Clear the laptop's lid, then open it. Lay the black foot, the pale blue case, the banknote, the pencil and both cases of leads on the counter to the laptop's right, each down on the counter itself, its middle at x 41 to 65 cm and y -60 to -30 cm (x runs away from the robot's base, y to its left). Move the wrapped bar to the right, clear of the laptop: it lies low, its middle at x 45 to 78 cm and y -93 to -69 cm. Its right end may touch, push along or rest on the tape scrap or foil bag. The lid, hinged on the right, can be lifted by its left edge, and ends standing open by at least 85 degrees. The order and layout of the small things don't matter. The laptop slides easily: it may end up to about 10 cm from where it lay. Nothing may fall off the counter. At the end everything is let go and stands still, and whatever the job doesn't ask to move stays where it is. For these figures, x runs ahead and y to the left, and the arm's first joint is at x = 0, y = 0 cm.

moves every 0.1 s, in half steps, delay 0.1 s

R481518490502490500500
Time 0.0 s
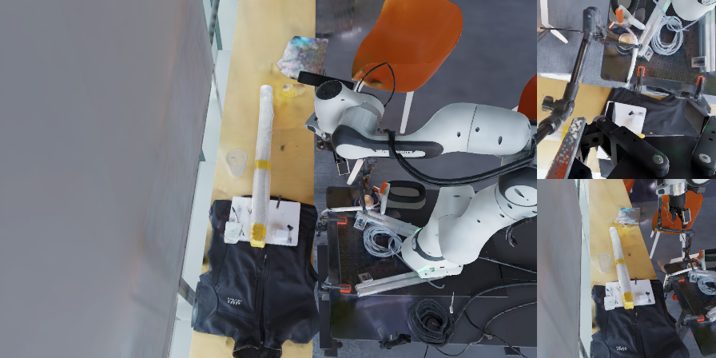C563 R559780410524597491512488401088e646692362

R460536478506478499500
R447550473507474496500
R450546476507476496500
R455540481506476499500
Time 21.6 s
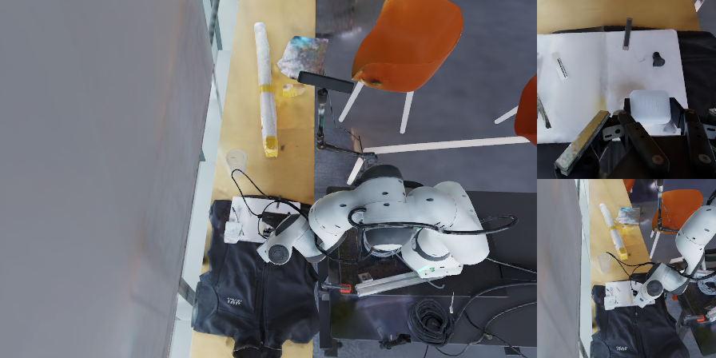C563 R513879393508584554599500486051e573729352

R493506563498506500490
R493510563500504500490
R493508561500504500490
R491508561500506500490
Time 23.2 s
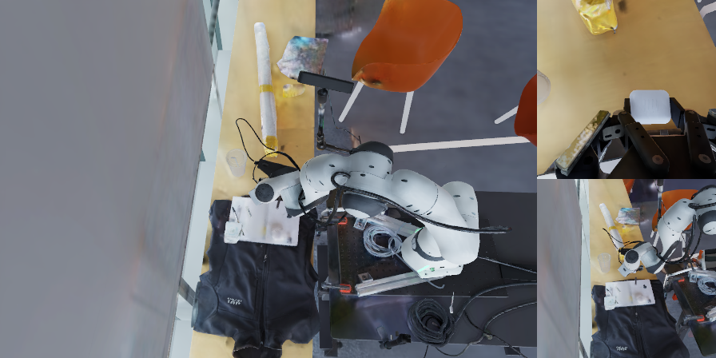C563 R509884447517584552595500469051e569742378

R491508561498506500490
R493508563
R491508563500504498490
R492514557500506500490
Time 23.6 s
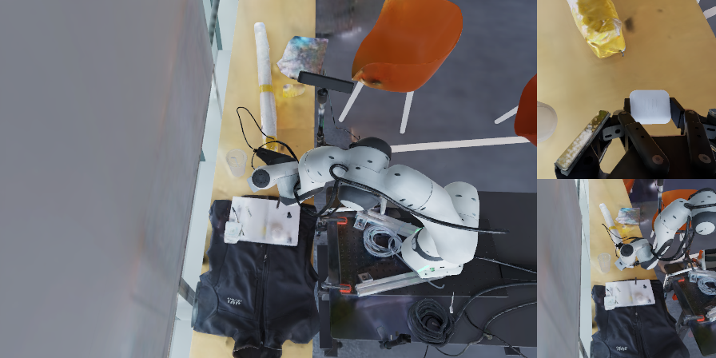C563 R508885461519584551594500466051e569748385

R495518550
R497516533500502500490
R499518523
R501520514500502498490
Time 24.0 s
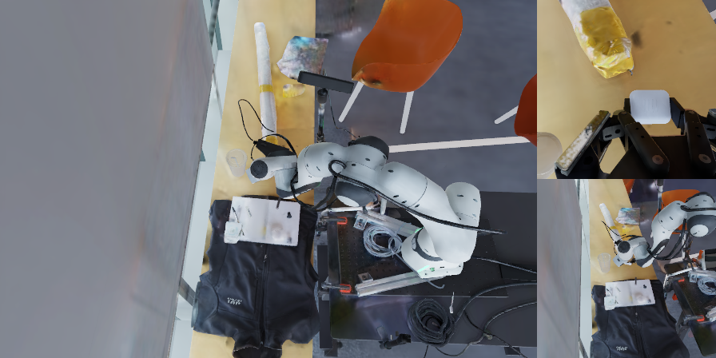C563 R508888469520584551593500463051e569754390

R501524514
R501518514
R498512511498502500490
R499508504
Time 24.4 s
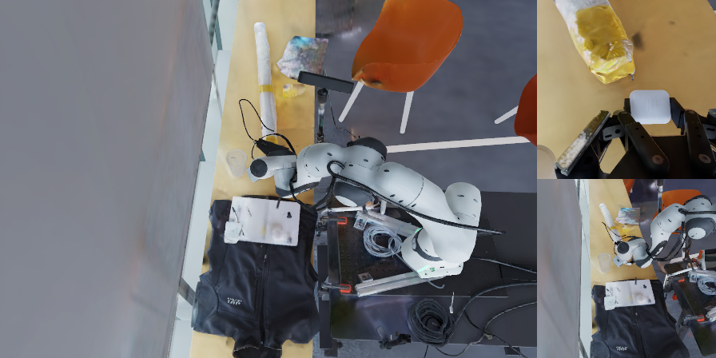C563 R509891472521584551592500462051e569758391

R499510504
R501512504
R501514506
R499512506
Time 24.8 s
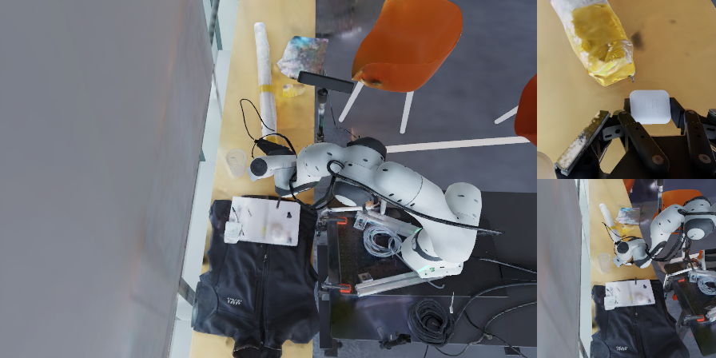C563 R510893473522584550592499461051e569760392

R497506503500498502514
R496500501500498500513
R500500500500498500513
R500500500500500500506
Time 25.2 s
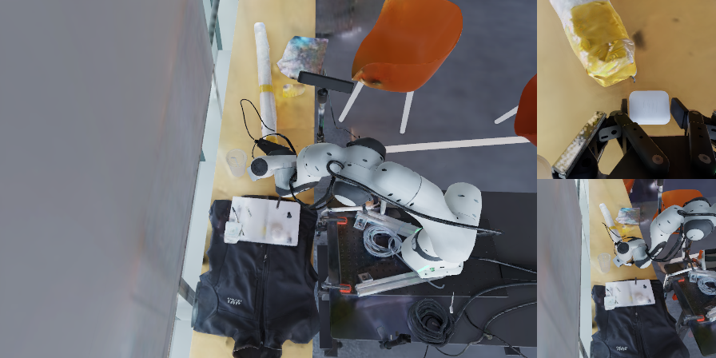C563 R509894473521584550592500462065e569761393

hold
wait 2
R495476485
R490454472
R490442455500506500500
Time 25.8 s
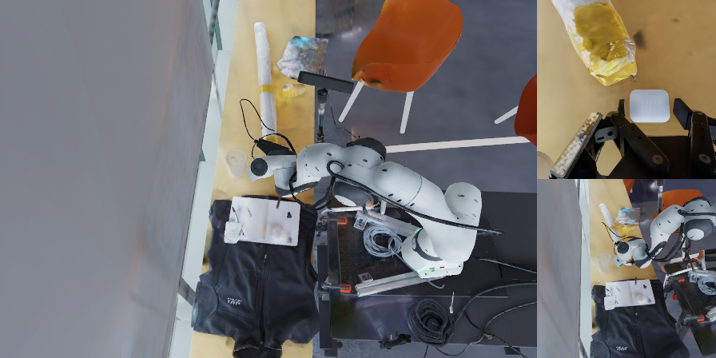C563 R507890471520584550593501462064e569758391

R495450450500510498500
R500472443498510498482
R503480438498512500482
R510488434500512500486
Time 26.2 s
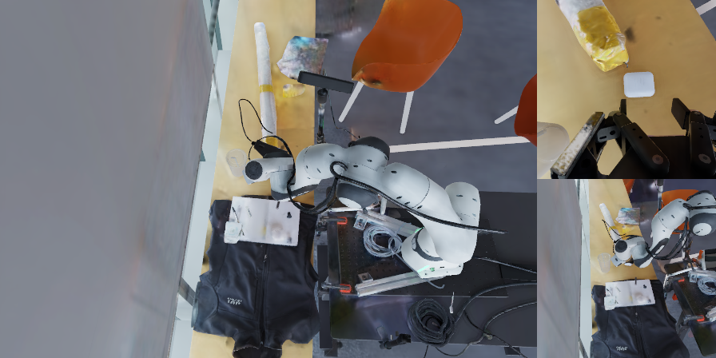C563 R507882459524584548589500455050e569749385

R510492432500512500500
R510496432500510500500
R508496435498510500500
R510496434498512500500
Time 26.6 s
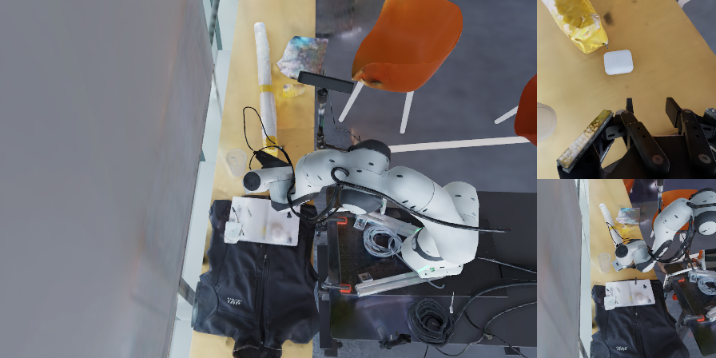C563 R508881446527585546586500448046e568744379

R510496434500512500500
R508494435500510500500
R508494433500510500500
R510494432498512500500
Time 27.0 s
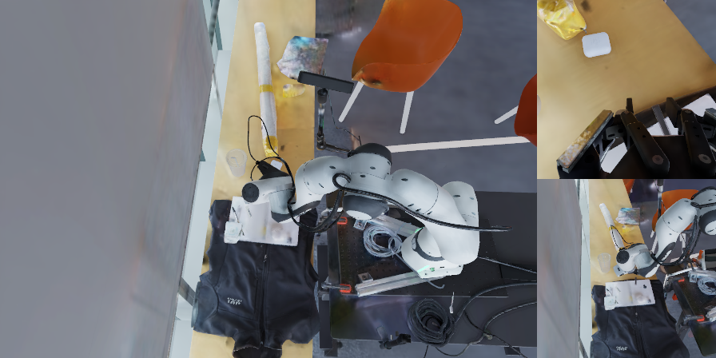C563 R510880432530585543581501442046e569740374

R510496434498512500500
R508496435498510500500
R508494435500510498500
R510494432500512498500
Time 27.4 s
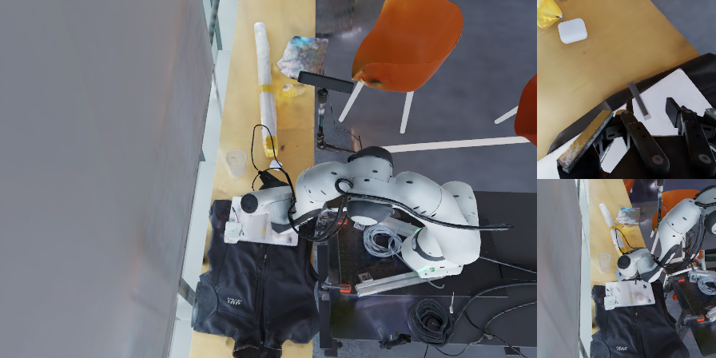C563 R512880418533585540576500436046e569737369

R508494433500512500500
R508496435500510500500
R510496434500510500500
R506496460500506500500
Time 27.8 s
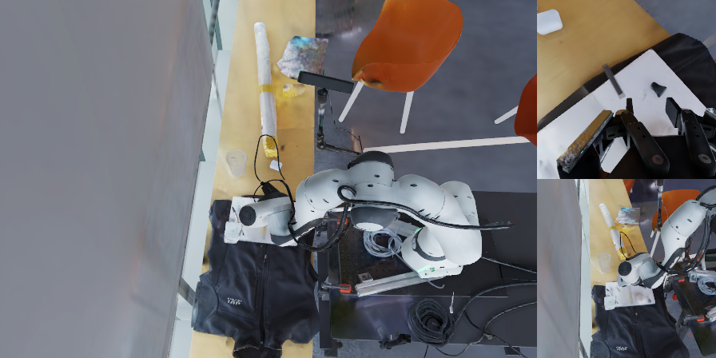C563 R513879404537585537571500430046e569735365

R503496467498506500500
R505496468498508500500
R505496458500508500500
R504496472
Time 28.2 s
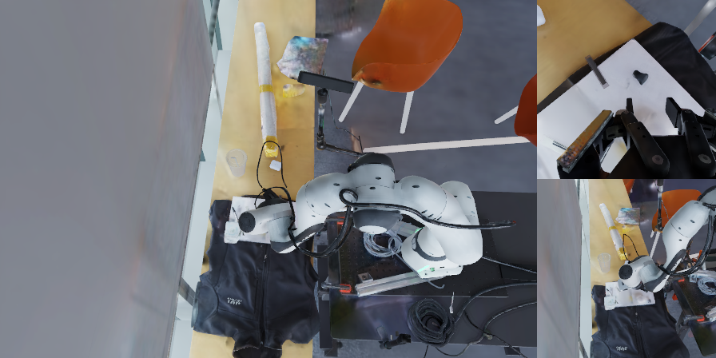C563 R514879397538586535568500426046e570734362

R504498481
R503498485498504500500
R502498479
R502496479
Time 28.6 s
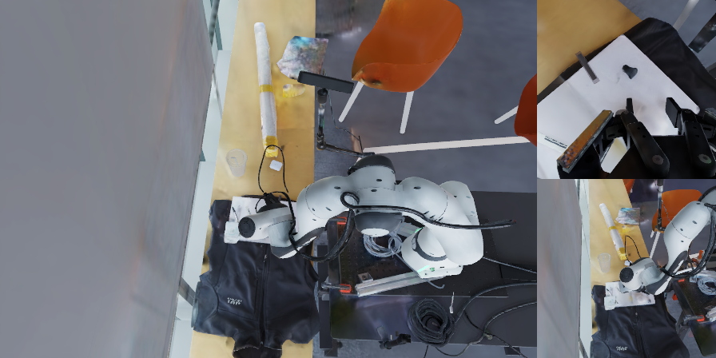C563 R514878393538586534566500425046e570734361

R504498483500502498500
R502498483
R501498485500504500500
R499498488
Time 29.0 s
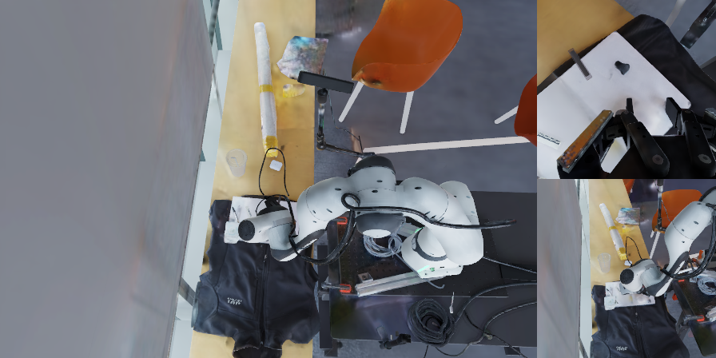C563 R515878390539586533565500424046e570733360

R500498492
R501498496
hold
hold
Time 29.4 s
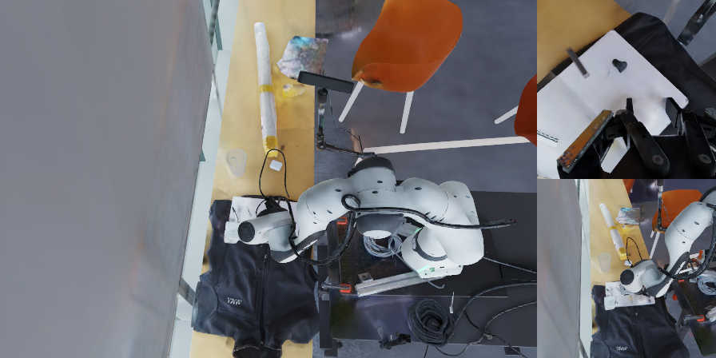C563 R515878389539586533565500424046e570734361

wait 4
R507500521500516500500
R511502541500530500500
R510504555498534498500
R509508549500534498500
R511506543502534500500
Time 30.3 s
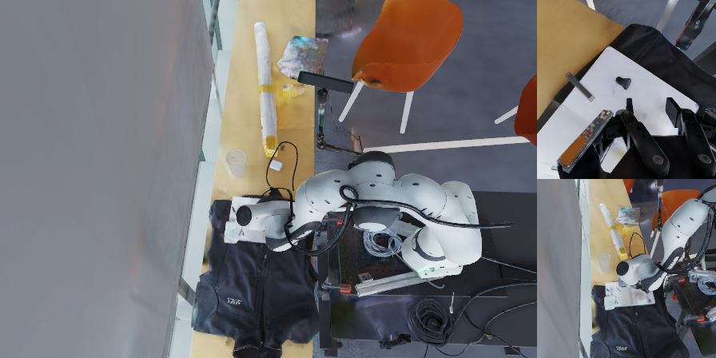C563 R518878397545586524547500412046e570735365

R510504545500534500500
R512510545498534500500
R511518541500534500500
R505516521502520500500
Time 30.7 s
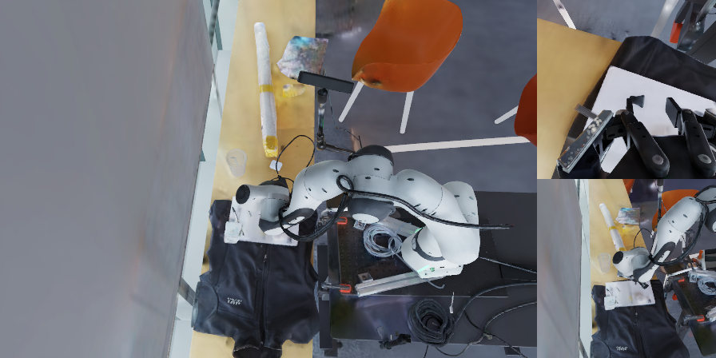C563 R521880407550586510519500402046e569738372

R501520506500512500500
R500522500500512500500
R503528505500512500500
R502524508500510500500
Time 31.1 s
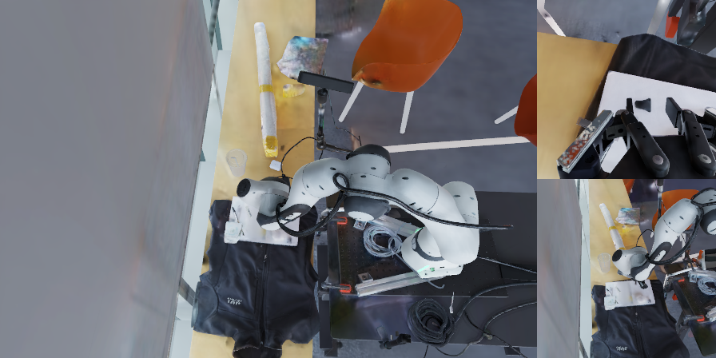C563 R522885408551586505510500400046e568742374

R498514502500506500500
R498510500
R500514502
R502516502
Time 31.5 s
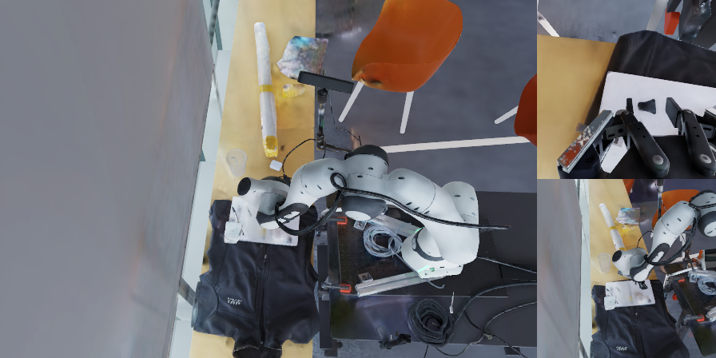C563 R523887408552585504507500400046e567744375

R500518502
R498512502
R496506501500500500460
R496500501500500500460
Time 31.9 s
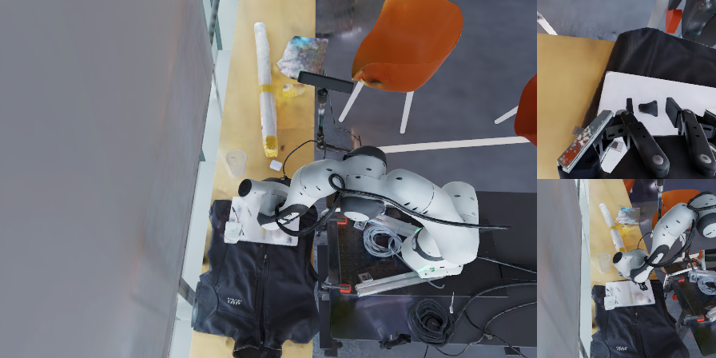C563 R523889409552586504507500400042e567745376

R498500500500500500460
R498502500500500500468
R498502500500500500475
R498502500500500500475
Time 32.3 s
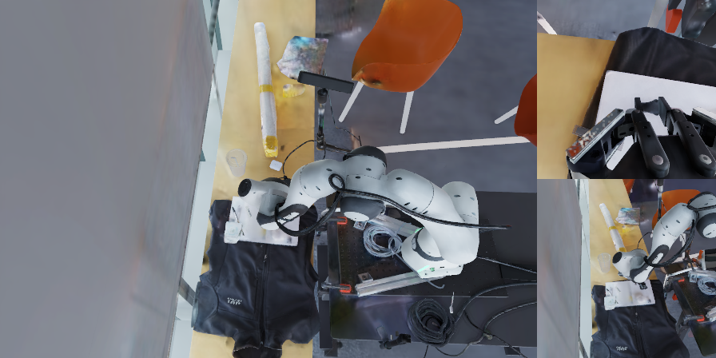C563 R523889408552585504507500400025e567746376

R498500500500500500475
hold
R502478510500498500490
R506456519500494500490
R515460542500482500490
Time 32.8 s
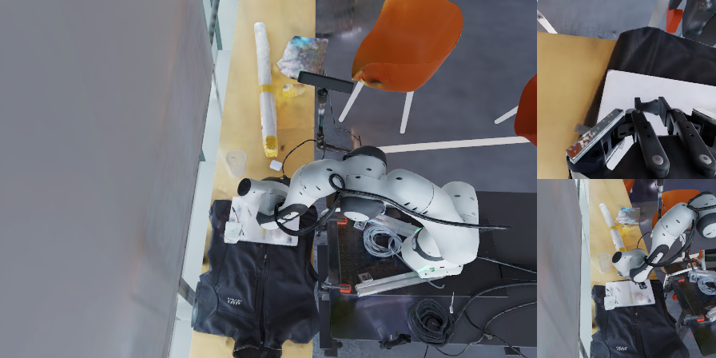C563 R523886410552586504509500400025e567744376

R523482557500472500490
R527510566502468502490
R522510565502468502490
R520502563502468500490
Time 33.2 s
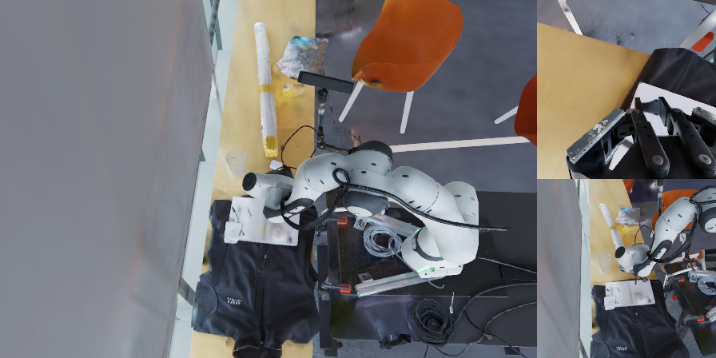C563 R527885423549586516531500405025e569740378

R519500561500468500490
R520502563500468500490
R522502563500468502490
R522502563500468502490
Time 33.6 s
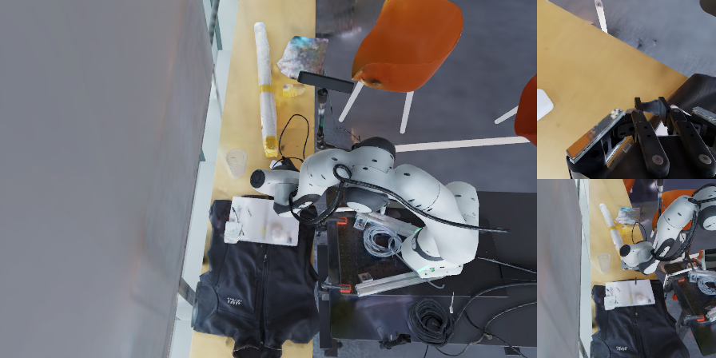C563 R531885436544586527552499415025e571739380

R521502561500468502490
R522502563500468500490
R519502561500468500490
R519506559500470500490
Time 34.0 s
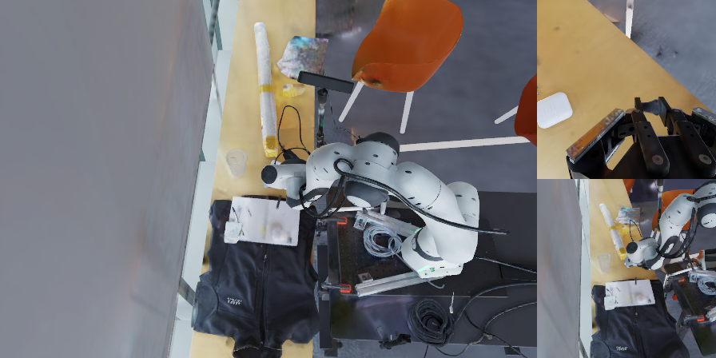C563 R535886449537586536571499429025e572739384

R517510551500472502490
R514508534502480502490
R511512522502486502490
R508514517500490500490
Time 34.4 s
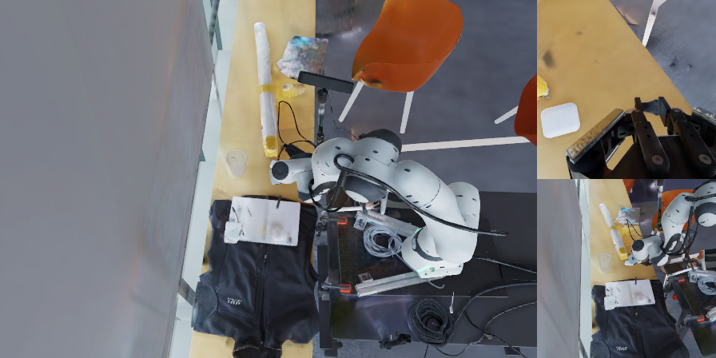C563 R538888458530586542581500441025e573740387

R508518519500490500490
R508516517500492500490
R505510513500494500490
R501506506
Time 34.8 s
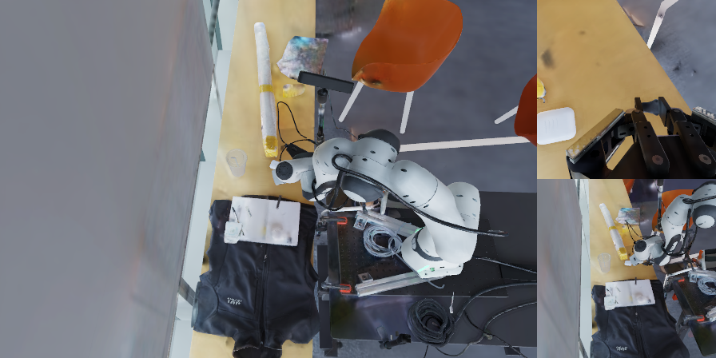C563 R539892460528586543584499445025e572742388

R502504508
R504508507
R506512509
R504512507
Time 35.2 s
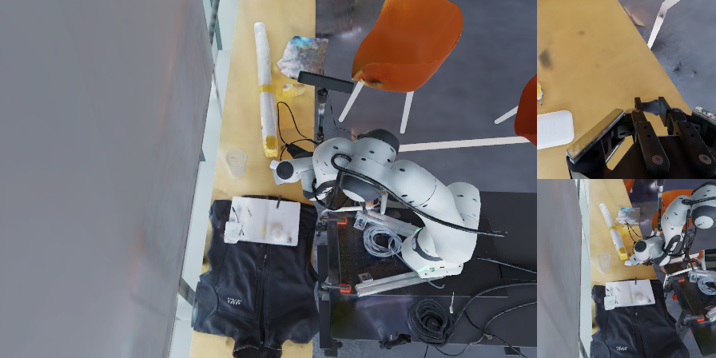C563 R540893462528586543584499446025e572743389

R501504504502498500514
R498498502502498500514
R500496500502498502514
R502498500500500502506
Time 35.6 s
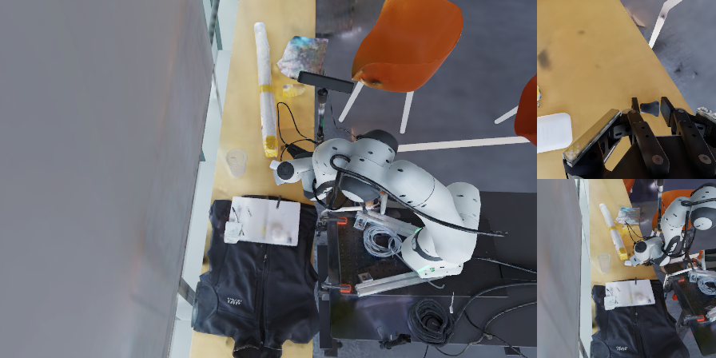C563 R540894462528586543584500446039e572744389

hold
hold
hold
hold
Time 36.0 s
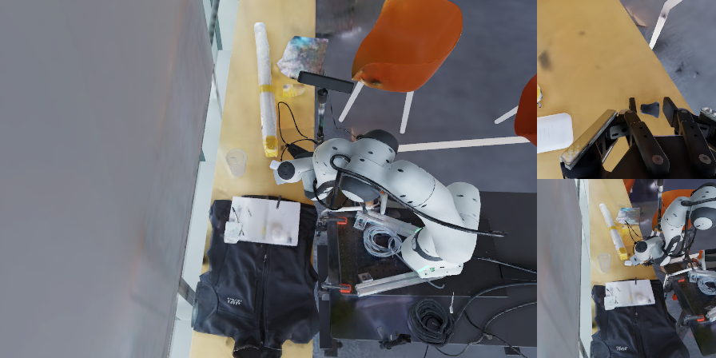C563 R540894462527586543584500446039e572743388

R488480482
R476460464
R472450449
R474456446
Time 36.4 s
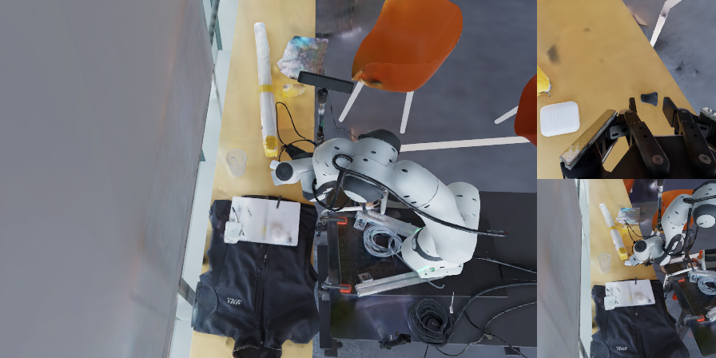C563 R536887456527586544585500447039e573739386

R474474446
R472478445
R473486440
R470490439
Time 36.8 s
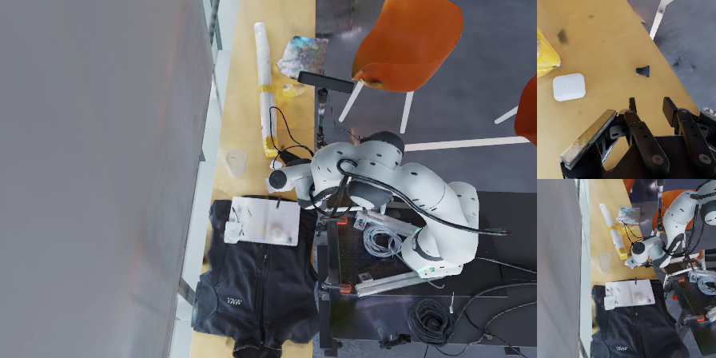C563 R530882445527586544585500447039e573734379

R470496439498490498500
R468496439494478499500
R465494444492472502500
R460494449492470502500
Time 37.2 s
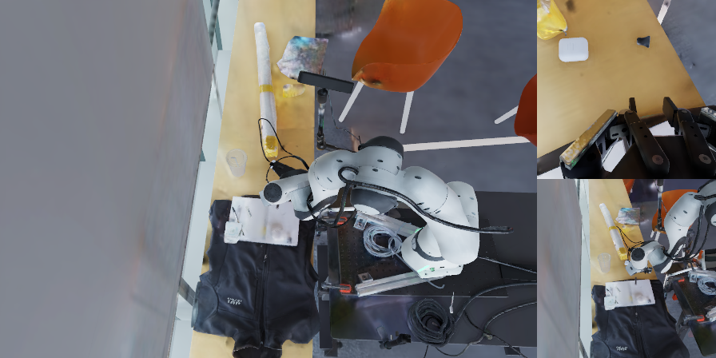C563 R522881432521587544591498459039e573732375

R452496457492470502500
R444500459492472502500
R438498468492470502500
R437500473494470501500
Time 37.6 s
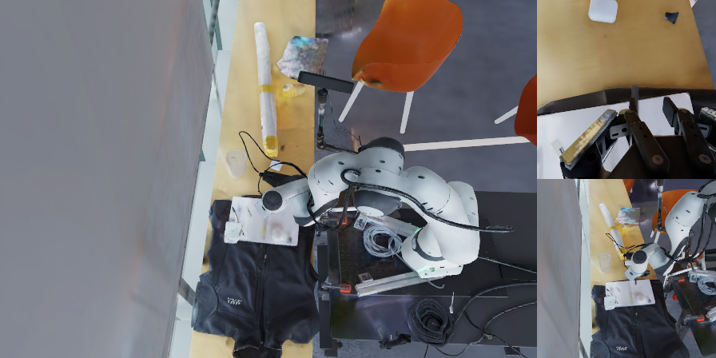C563 R511880423511590543598497481039e573731373

R437504473492470502500
R436504471492470502500
R435502473492472502500
R435500473492472502500
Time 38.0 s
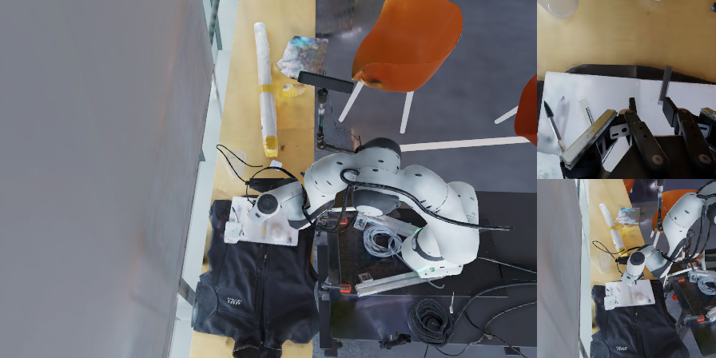C563 R498879417501592540600498503039e572733375

R441502474492472500500
R452502478492476500500
R462502484494482501500
R477504491496492501500
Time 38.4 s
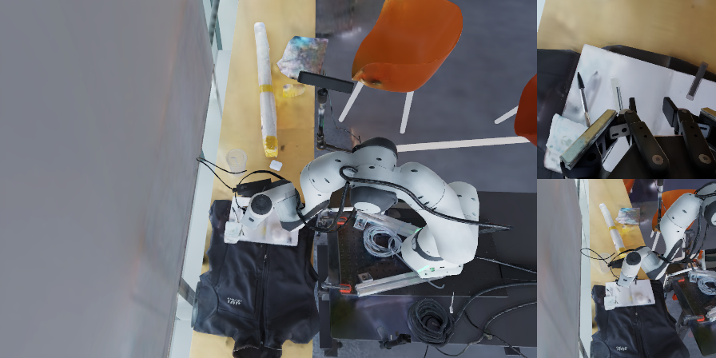C563 R488879412494594535598498521039e572736377

R482504492498494500500
R479502490498492500500
R477502491496490501500
R482504494496492501500
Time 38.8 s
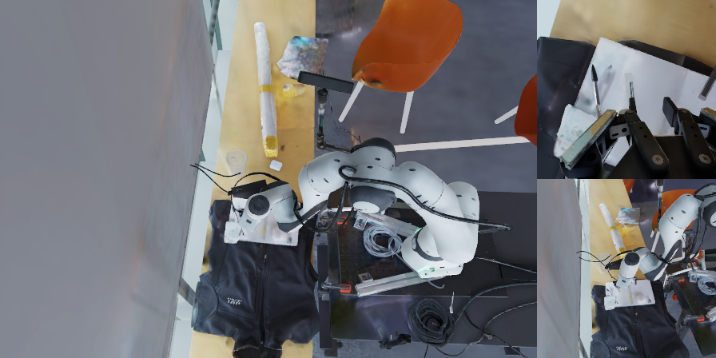C563 R484879410492594533596499527039e571737378

R485504497496494501500
R484502493498494500500
R486502491498494500500
R486502493498494500500
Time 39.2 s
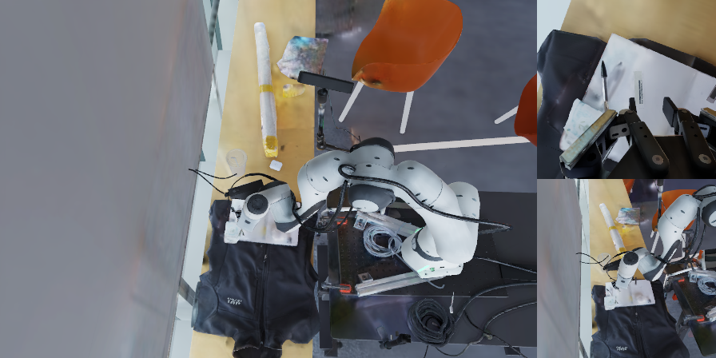C563 R481879408490594532595500532039e571738379

R491502498
R496504501
R498504500
hold
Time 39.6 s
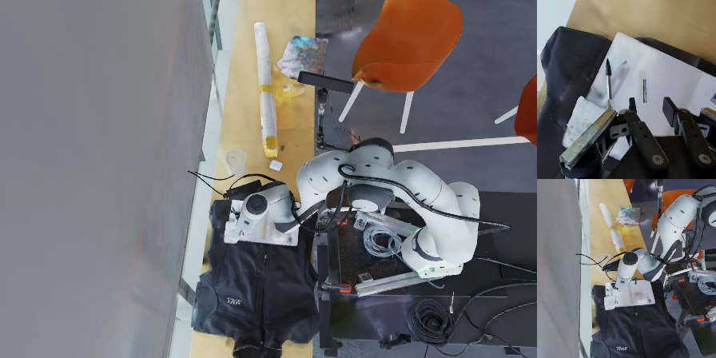C563 R480879408489594531594500533039e571739379

hold
hold
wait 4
R495516515
R491530526
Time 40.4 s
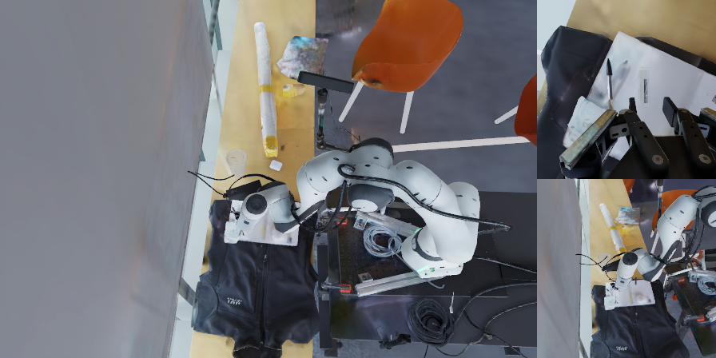C563 R480880409489594531594500533039e570740380

R491530524
R493522516
R494514510
R497518513
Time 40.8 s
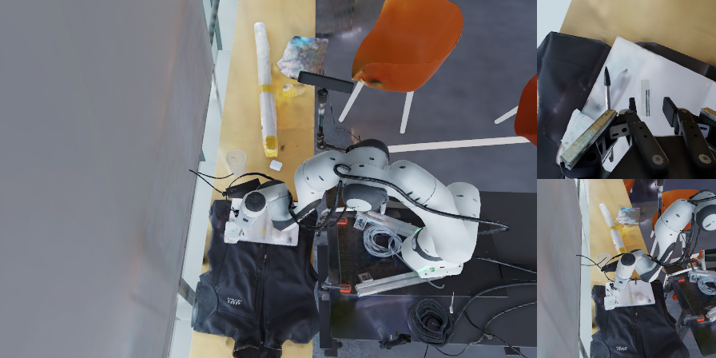C563 R478885413489595531594500533039e569745382

R497520513
R496512509
R497510505
R499512504
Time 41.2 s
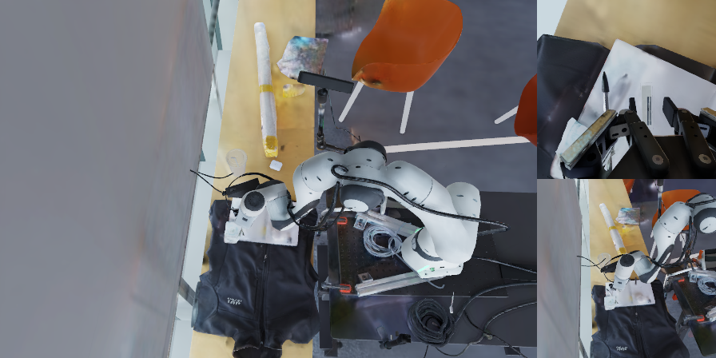C563 R478889414489595531594500533039e568748383

R499514504
R497510505
R498504502500498500461
R500500500500498498461
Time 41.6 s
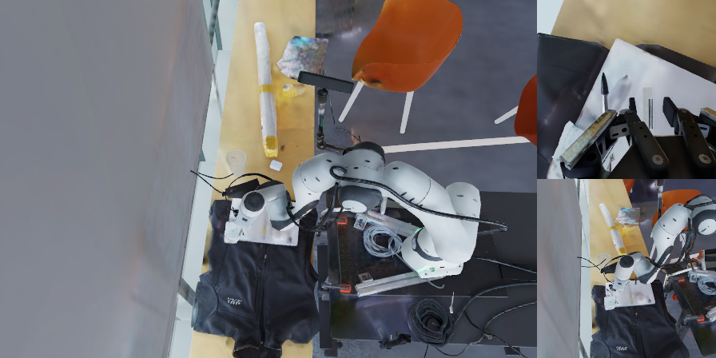C563 R477890415489595530594500534035e567750383

R502500502500500498465
R504502501500502498476
R504502499502500500485
R504502499502500500485
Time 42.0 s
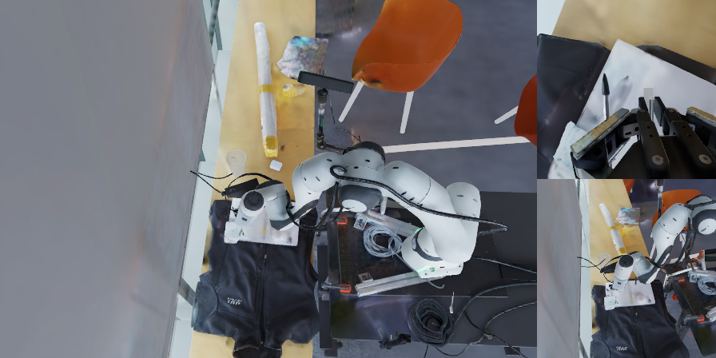C563 R477890415489595530594500534015e568750383

R502502500500500500485
hold
hold
hold
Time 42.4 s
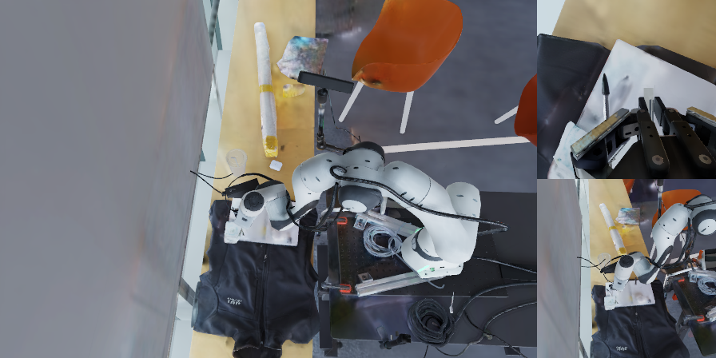C563 R477890415489595530594500534015e568749383

R509476504500502500490
R516452507500504500490
R533454519500514500490
R545474529500522500490
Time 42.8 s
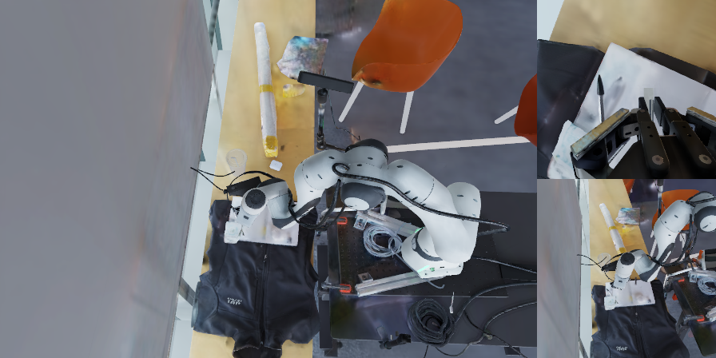C563 R481884417491595531596500529015e569745384

R552502534500524500490
R549500536500524502490
R548492535502524502490
R548492533500522502490
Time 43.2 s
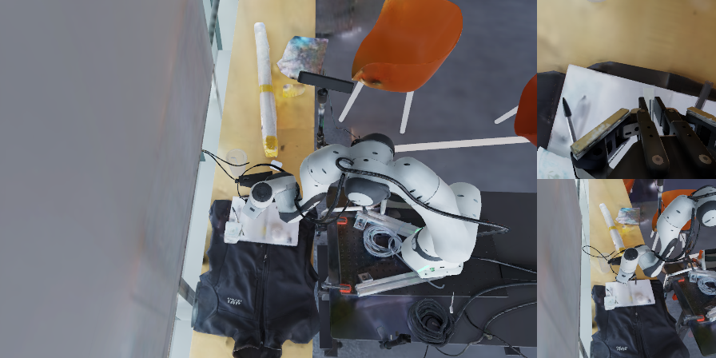C563 R494885424498595532599499511015e572741385

R548496533500522502490
R548498535500524502490
R548496535500524502490
R548496533500524502490
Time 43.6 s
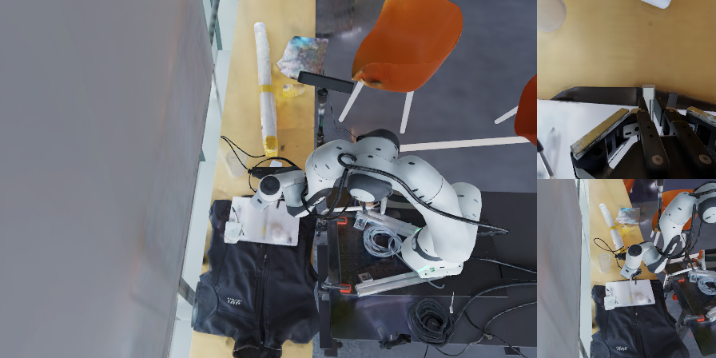C563 R505887431503595532600499493015e574738386

R548496535500524502490
R548498535502524502490
R548498533500524502490
R548496533500522502490
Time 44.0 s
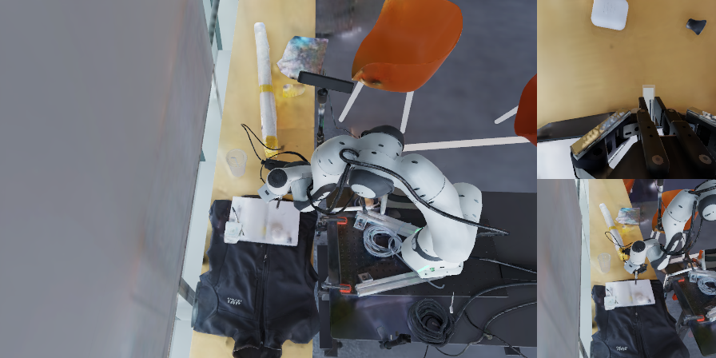C563 R517888438510595531597499475015e576736389

R545500535500522502490
R538502533502520502490
R521504520500514502490
R508508517500510502490
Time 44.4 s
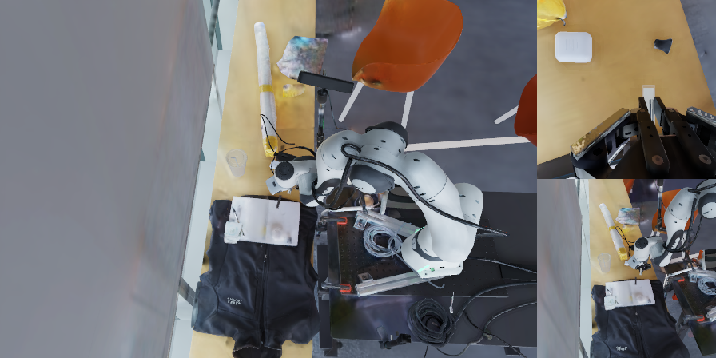C563 R527889444514595530592499461015e577736391

R504514518500508502490
R502516520500506502490
R499512516500506502490
R499504515
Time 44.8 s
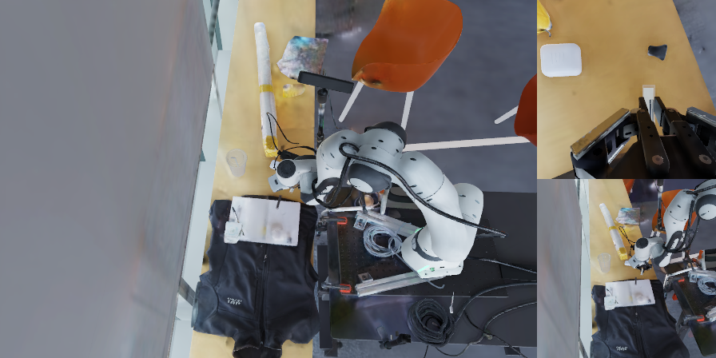C563 R529893447515595528590499456015e577738393

R496500509
R496502509
R494504511
R495508513
